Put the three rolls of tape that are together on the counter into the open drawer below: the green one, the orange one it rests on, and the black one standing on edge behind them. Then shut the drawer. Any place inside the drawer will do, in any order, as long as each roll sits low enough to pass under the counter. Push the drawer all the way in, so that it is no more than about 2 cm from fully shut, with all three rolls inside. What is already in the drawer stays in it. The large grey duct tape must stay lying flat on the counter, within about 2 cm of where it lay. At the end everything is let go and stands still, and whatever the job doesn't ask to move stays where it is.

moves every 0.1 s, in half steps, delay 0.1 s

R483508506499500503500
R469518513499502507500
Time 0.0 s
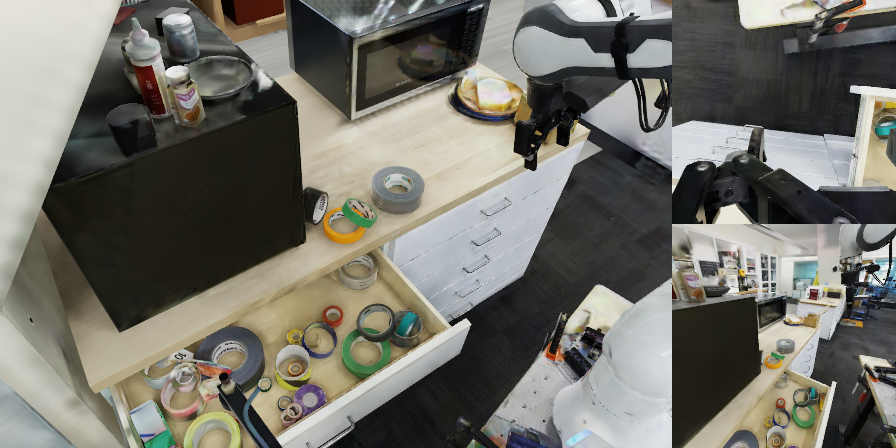C548 R601649424522597488422510438084e628558324

R427540532495504518493
R390560548493506526493
R364574563490506529487
R353582573489506532494
R349584579489504532488
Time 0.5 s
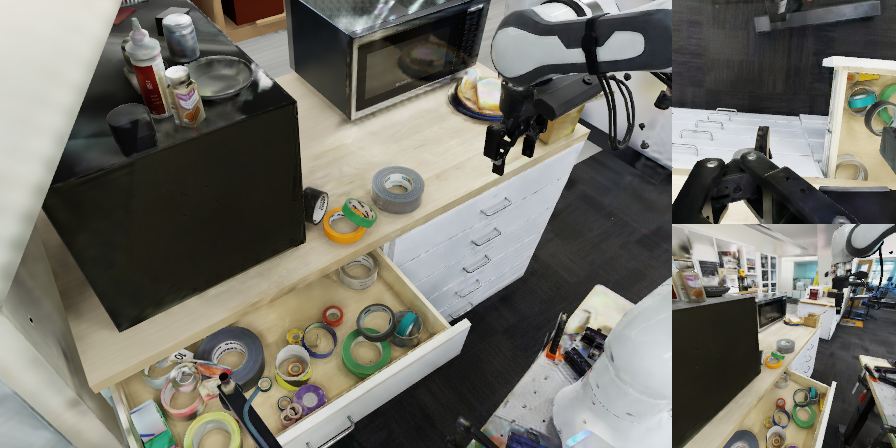C548 R579661430504599484419494441070e620557336

R351582583489504532494
R354580584489504532488
R352578584490504534494
R352576584490504534489
R351576583493502535494
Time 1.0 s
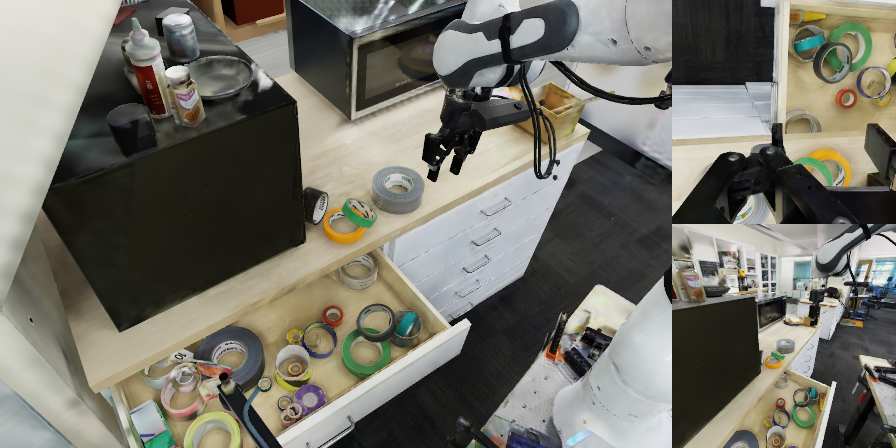C548 R554675441483596478420474446058e606561355

R349578584493502535489
R346578581493502535494
R357572576494502532490
R369566574495502529495
R401548562496502524494
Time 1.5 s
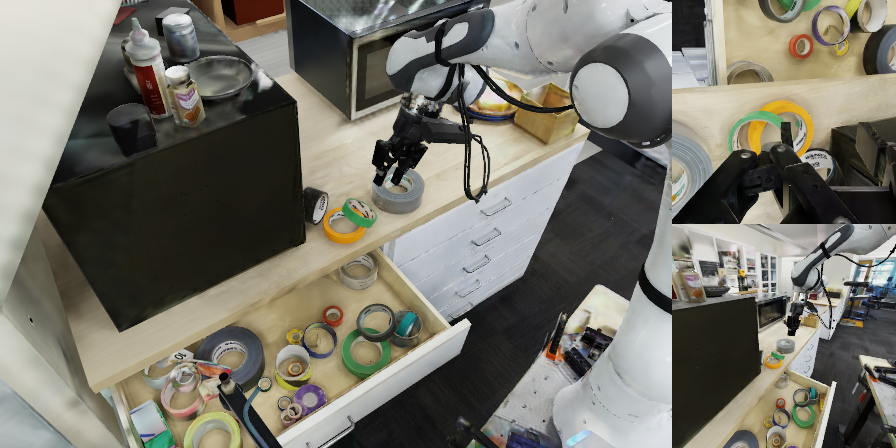C548 R527690452464589474425455451042e592571372

R427530552498500519500
R458510537500500513500
R476494523501500511500
R487486513502500508500
R491484509502498508500
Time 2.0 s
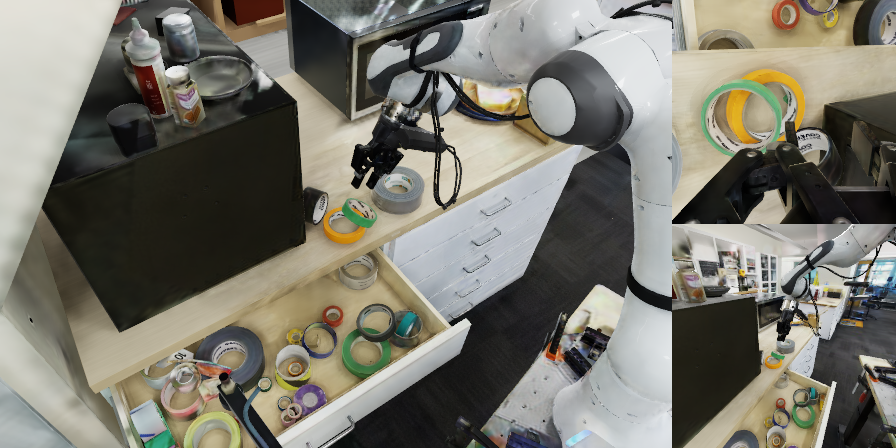C548 R519696458459587473427451452041e587579380

R492486506502498508500
R491488504501498506500
R495490503
R496492502
R497494499
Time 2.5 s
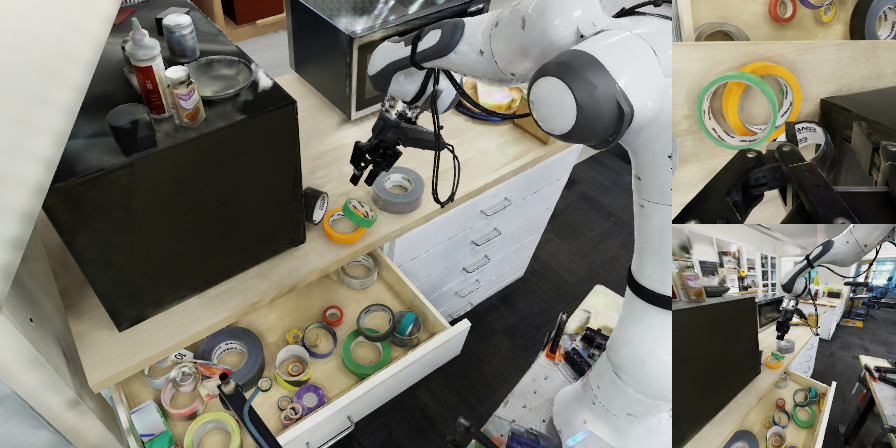C548 R518695459457586474429450451041e587579380

R499496498
R500498496
hold
hold
hold
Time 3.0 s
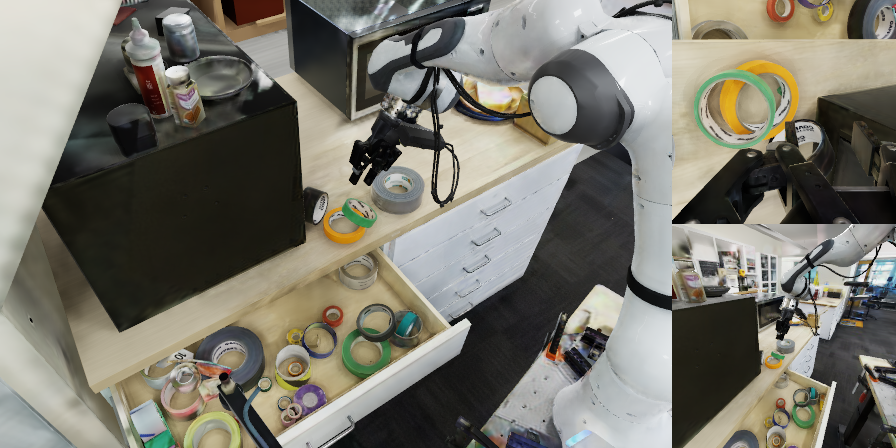C548 R518694459457586473429449451041e587579381

hold
R499514503
R497530508
R494568519501502502500
R487606529
R481632534
R475642535503502501500
R468624525
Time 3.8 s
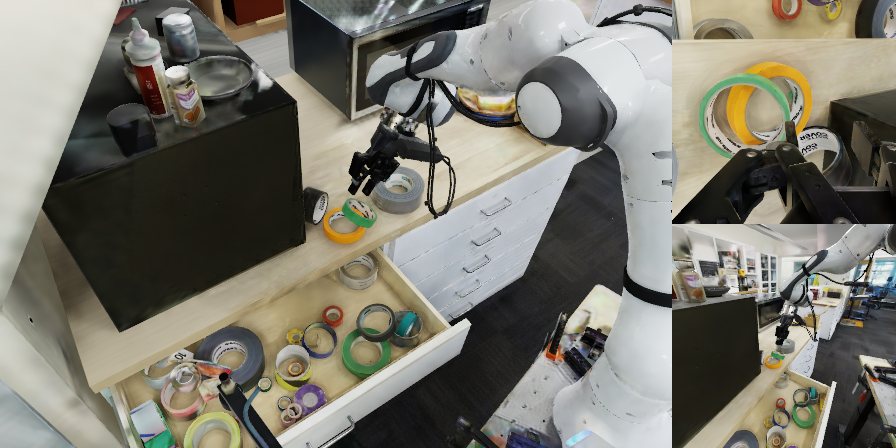C548 R516708460455585473430447452041e584585386

R465598515
R467568510
R472546507
R486528503
R496518497
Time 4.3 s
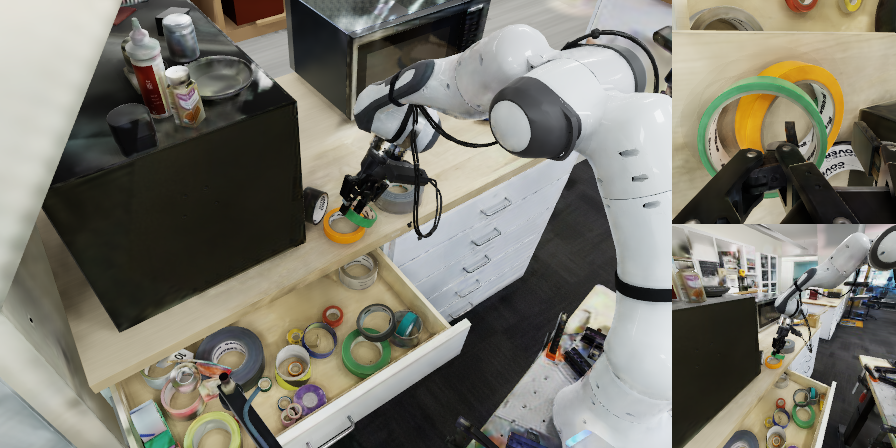C548 R512721460454585472430447452041e581593391

R502514499504502498460
R503514501505502497460
R504514500505502497462
R504514498504500498478
R503514496504500498492
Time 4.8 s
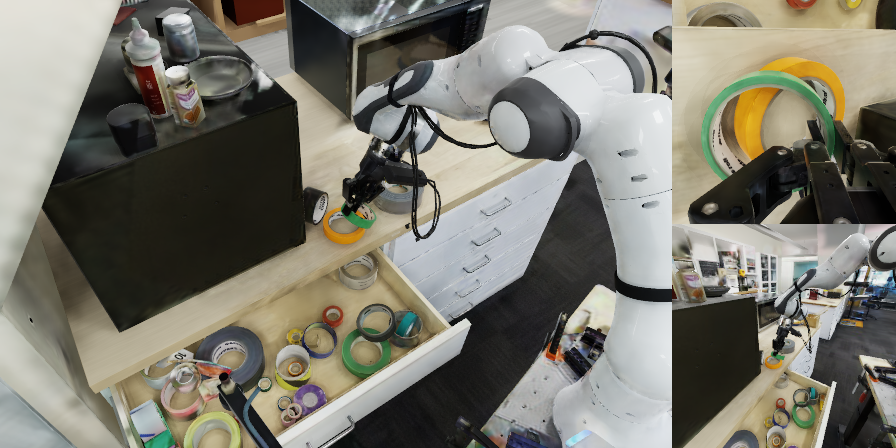C548 R511721460454585473430447452009e580594391

R503514496504500498492
R503514496504502498492
R503514496
R503514496
R503512496
R503512496
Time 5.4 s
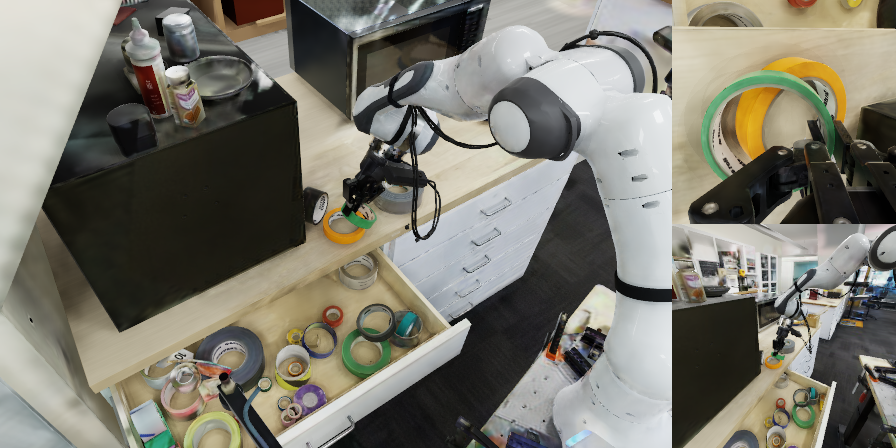C548 R511721460454585474430447452009e580593390

R503512496
R503512496
R503512496
R503512496
R503512496
R503512496
R503512496
R503512496
R505496488504498496492
R511482481505496493492
R517462449509492487492
R525444416513490482492
R531448373517486476492
R535458340518486473492
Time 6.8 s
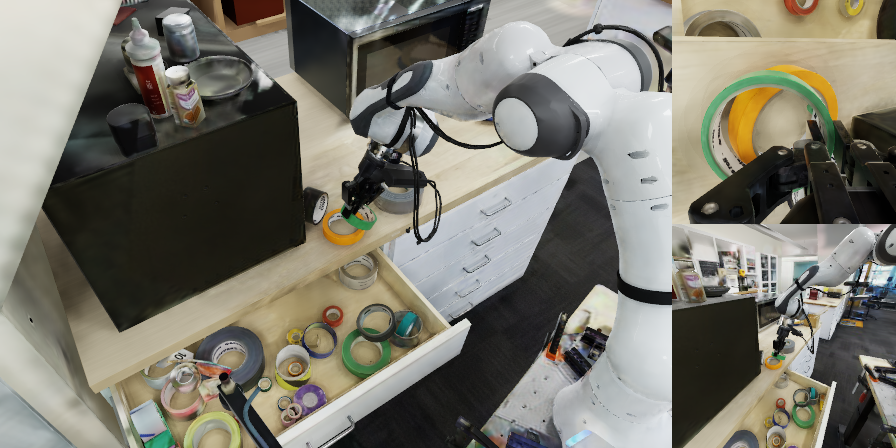C548 R511717453458588476430452446009e580587384

R536478319519488471492
R535492313519490471492
R527512319519490471492
R518524328519490471492
R501544343520488472492
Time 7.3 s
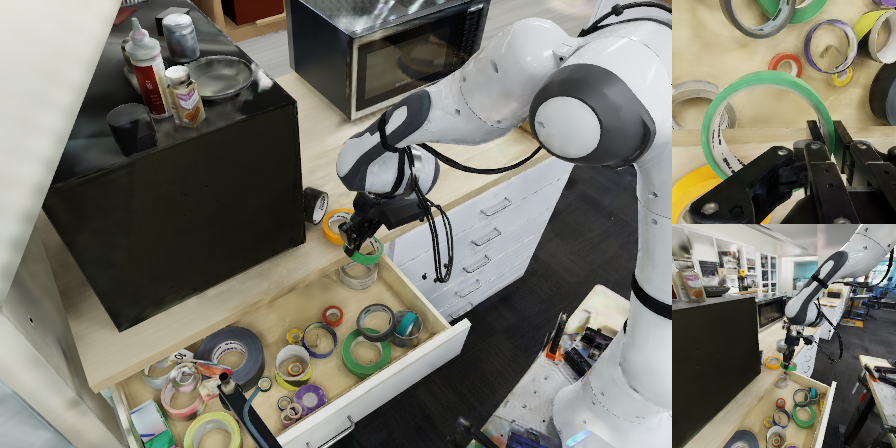C548 R513720416477596484430472435009e578575366

R484560356521488474492
R468576368520488477492
R458588380520490477492
R454596393520490477492
R453600405520490477492
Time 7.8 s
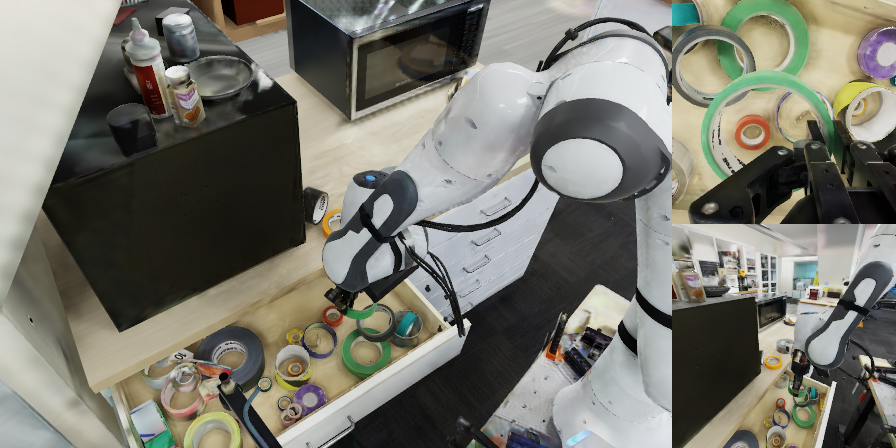C548 R507732390490599491433487427009e569576355

R460590433518492482492
R462576459515494486492
R471560490512498492492
R478546509509500496492
R484536521507502496492
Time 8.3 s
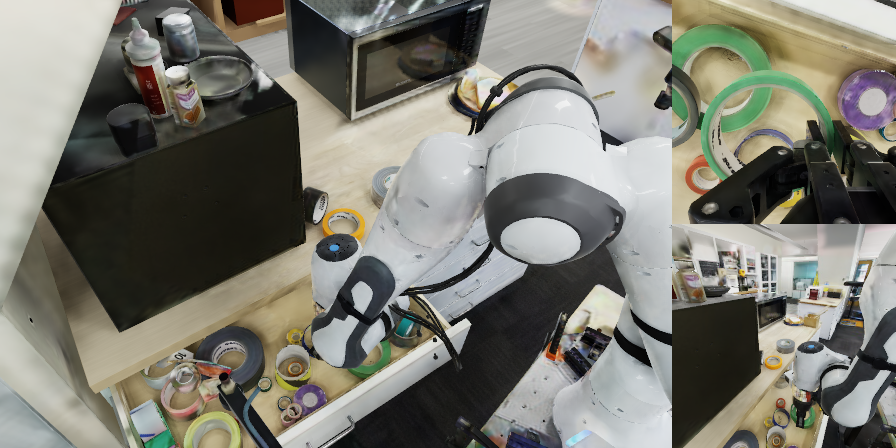C548 R503746377499600497436497423009e557585347

R486530521506502499492
R487520518506502499492
R486514516
R487508513
R487504513
